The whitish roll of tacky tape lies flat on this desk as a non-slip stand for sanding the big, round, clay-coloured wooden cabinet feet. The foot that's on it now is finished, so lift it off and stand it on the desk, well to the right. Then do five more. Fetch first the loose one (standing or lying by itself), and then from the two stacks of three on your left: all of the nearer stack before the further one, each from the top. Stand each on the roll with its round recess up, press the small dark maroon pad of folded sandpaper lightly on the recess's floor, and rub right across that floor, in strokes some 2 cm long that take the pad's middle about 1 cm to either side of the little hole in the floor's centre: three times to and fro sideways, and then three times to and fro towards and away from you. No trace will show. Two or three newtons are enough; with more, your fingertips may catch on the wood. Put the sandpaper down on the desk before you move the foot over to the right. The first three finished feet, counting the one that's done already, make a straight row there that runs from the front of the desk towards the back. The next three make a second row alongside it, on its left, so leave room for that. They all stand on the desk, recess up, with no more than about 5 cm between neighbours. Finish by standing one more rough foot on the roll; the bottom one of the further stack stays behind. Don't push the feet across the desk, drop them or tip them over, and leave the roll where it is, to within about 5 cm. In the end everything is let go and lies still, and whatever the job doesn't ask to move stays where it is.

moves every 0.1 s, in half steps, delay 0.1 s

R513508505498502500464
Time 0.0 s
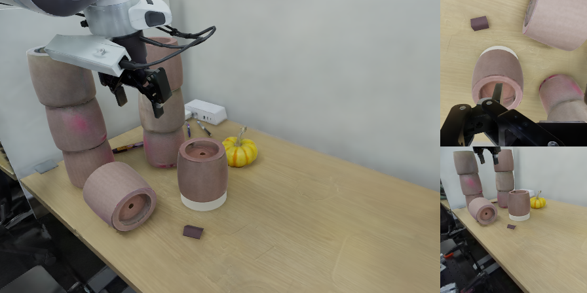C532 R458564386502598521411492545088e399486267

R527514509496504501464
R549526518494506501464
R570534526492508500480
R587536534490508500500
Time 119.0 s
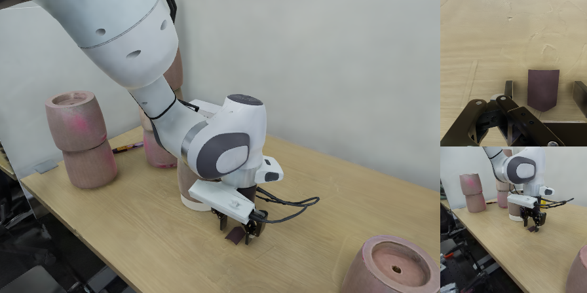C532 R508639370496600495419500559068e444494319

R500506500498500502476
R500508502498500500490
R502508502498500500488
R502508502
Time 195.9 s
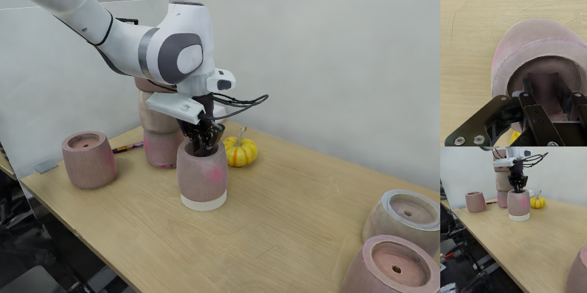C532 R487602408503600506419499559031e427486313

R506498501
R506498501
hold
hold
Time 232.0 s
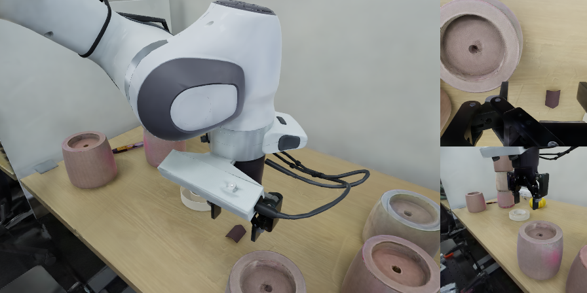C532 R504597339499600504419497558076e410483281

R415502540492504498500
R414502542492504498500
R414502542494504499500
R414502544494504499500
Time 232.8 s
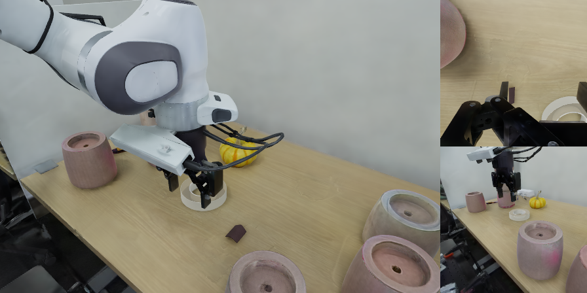C532 R482597358500600502418499557076e405483279

R417504547496506499500
R419504547496506499500
R421504548496506499500
R423506548496506499500
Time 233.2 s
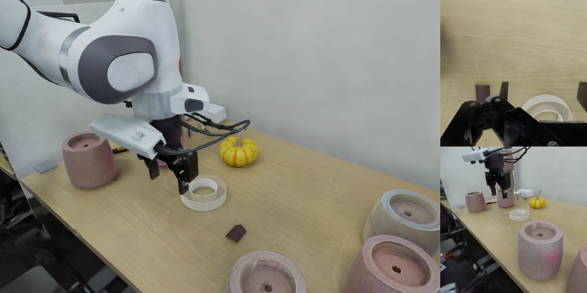C532 R471597368500600502418499557076e404483280

R425506550496508499500
R428506555496508499500
R429506559496506499500
R433508562496506499500
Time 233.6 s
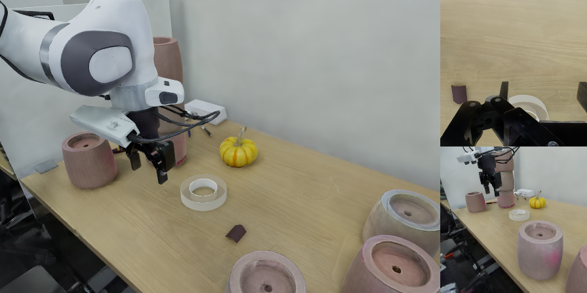C532 R459597376500600502418498557076e404483280

R434512566496506499500
R433516568494506501500
R433518570494506501500
R433518572494506501500
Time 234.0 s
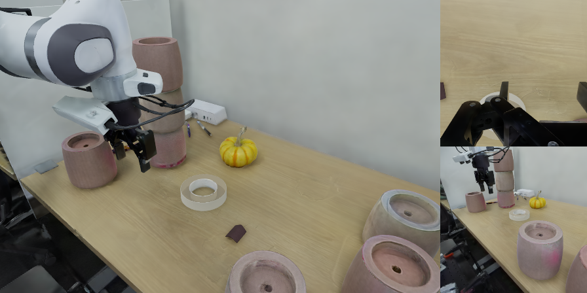C532 R448596385500600502418499557076e404483282

R432518574496506501500
R432518574496506501500
R432518574496506501500
R432520574496506501500
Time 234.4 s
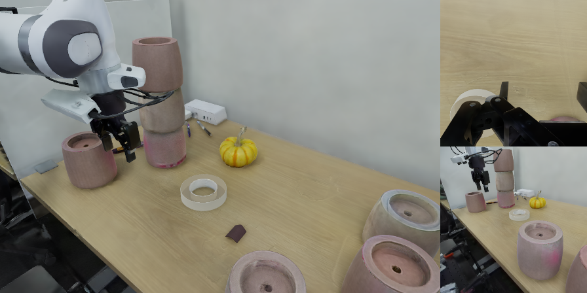C532 R438596395500600502418499557076e406482288

R432520574496506501500
R432520574496506501500
R434520575494506501500
R434520575494506499500
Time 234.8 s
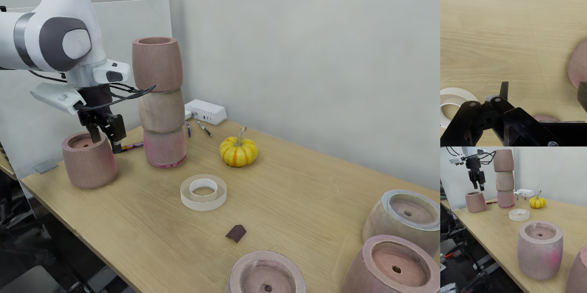C532 R427597404499600502418498557076e408482295

R436522575495506497500
R438526573495504497500
R446534569493504495500
R455540560493504495500
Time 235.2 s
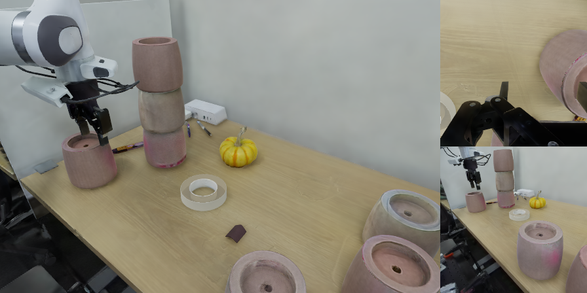C532 R415597414497600503419496558076e410483303

R467542553495504495500
R482548539495504495500
R495548527497504493500
R500548518497504493500
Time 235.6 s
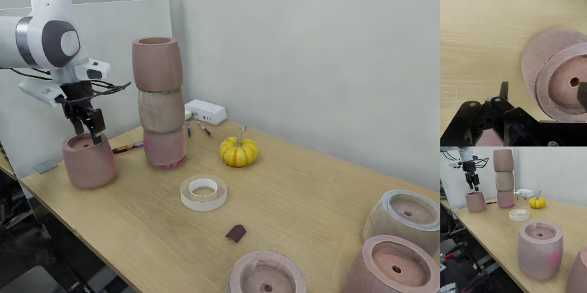C532 R409600420497600501419497558076e412485311

R504544513497502493500
R502538511497502493500
R504530509497502493500
R505530507497504493500
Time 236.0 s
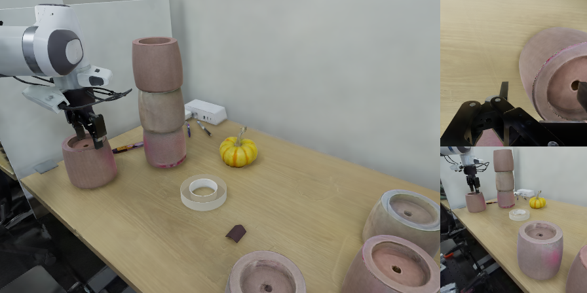C532 R408605422497600501419497558076e414486315

R507530507497504493500
R507534507497504493500
R507532505497502493500
R507528505497502493500
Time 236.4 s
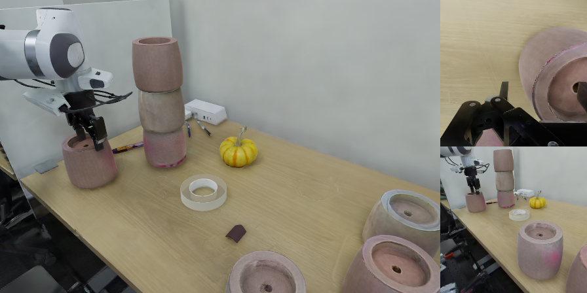C532 R408607422497600501419497558076e414486316

R507524505498502491500
R507520505500504492500
R505518505499504494500
R505516503499504494500
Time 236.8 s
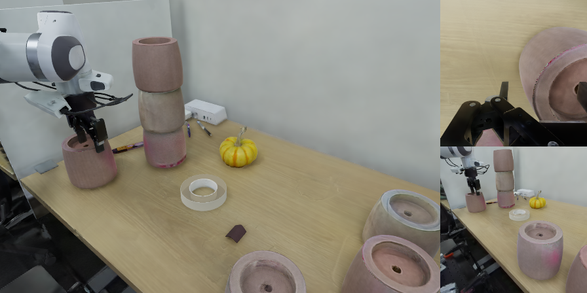C532 R408608422497600501419497558076e415487317

R505516503497502495500
R504512503
R501506504
R504500503
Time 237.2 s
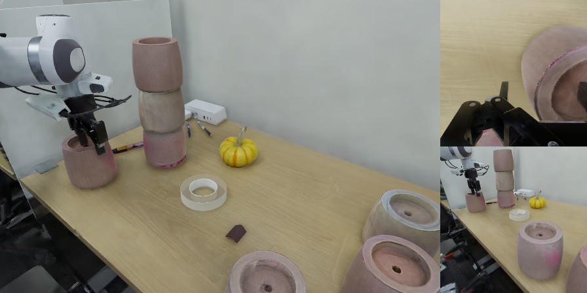C532 R408611423499600500419500559076e415487319

R504496501
R504496499
R503496496
R503498495
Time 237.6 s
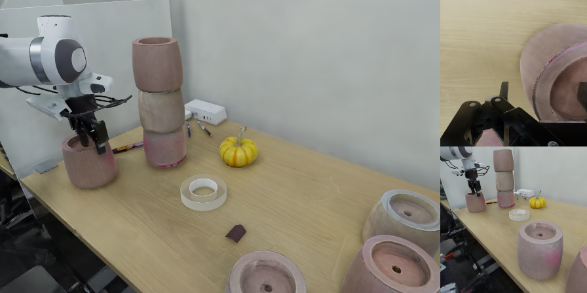C532 R408611423499600500420500559076e416488319

R501498494
R501498494
R501498494
R501498494
R501498494
R501498496
R501498496
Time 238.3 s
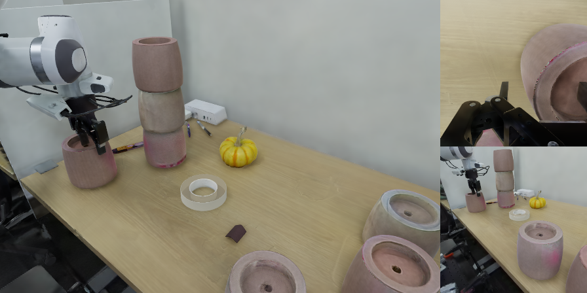C532 R408611423499600500420500560076e416488319

R501498496
R500498498
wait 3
R502496498502508498488
R502496498502514498488
R500498498502514498460
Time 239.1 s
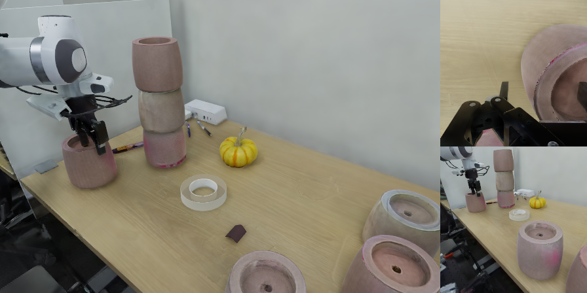C532 R408611423499600499420500560071e416488319

R500498498500510498460
R500500498500508498460
R500500498500506500460
R500500498500504500467
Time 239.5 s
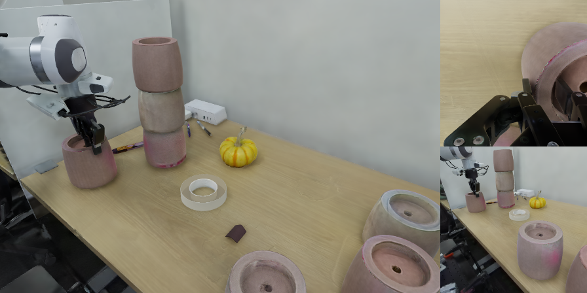C532 R409611423500600500422500563033e416488319

R500500498502504500475
R498500498502502500477
R498500498502502500477
R498482498502502500477
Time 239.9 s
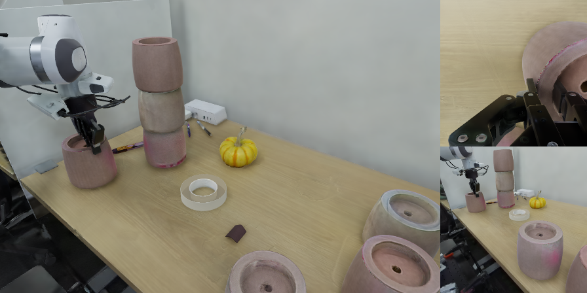C532 R409611423500600499423500564023e416487319

R498466498
R498448498
R498432498
R497416504
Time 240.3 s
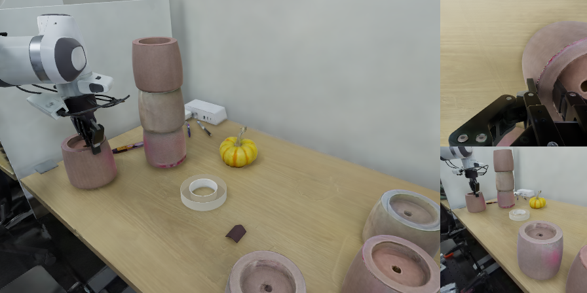C532 R409610422500600498424501564023e415487318

R494406509
R491418513505500503490
R489436514505500505490
R487454516505500507490
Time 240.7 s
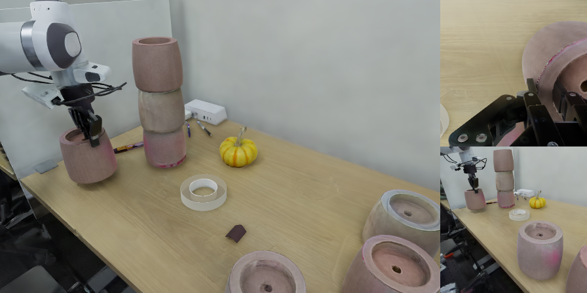C532 R410603421503600498424503565023e414486314

R485464515505500507490
R484468517504498509490
R484468517504498509490
R489470516503498507490
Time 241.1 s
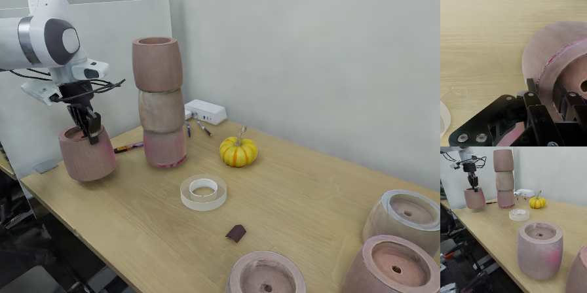C532 R410601421502600499424502565023e413485313

R494476511
R497484505
R500496500
hold
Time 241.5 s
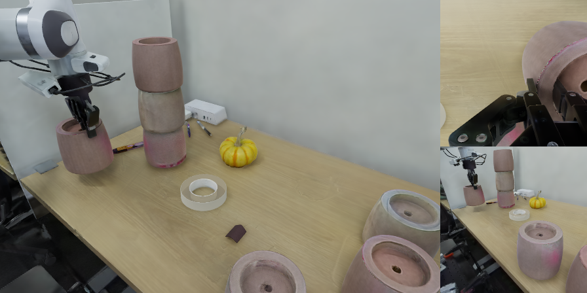C532 R409597423500600500424500565023e413485313

R501506496
R500506498
R500506498
R500506498
R518504489
R534502480
R559498469
